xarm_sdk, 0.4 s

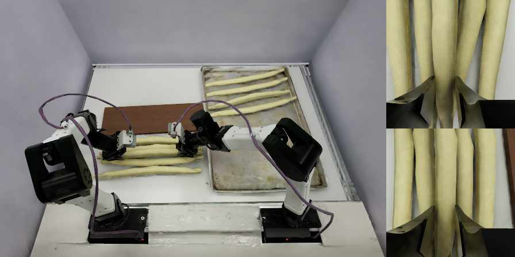R 252 97 46, -1 83 -56, 100 0 -2, 28. L 240 318 46, 7 -57 -82, -99 -15 2, 27. Camera -109 45 859, 50 -1 -87, -1 -100 1
right.set_servo_cartesian([252.0, 96.8, 46.2, -178.2, -55.8, 88.6])
right.set_gripper_position(277)
left.set_servo_cartesian([239.9, 317.8, 46.4, 178.9, -35.2, -81.0])
left.set_gripper_position(272)

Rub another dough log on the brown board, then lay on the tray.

right.set_servo_cartesian([301.1, 98.7, 97.3, -181.0, -57.0, 90.9])
right.set_gripper_position(125)
left.set_servo_cartesian([288.9, 319.4, 96.2, 180.0, -34.9, -81.5])
left.set_gripper_position(119)
